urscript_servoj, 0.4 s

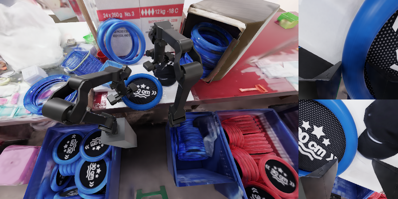R joints 12 101 91 -81 1 -16, 310 -129 147, -3 -2 -100, 46 -89 0, 54. L joints -25 79 44 -55 -1 -56, 182 106 40, -1 2 -100, 50 -86 -2, 35. Camera -151 -10 624, 47 -7 -88, -12 -99 1
servoj([0.2048, 1.7699, 1.5854, -1.4166, 0.0100, -0.2747]) # right
rq_move(95) # right
servoj([-0.4400, 1.3858, 0.7612, -0.9626, -0.0136, -0.9714]) # left
rq_move(151) # left

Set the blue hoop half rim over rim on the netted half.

servoj([0.1981, 1.7711, 1.4936, -1.3216, 0.0013, -0.2805]) # right
rq_move(119) # right
servoj([-0.4376, 1.3971, 0.7483, -0.9428, -0.0102, -0.9706]) # left
rq_move(106) # left
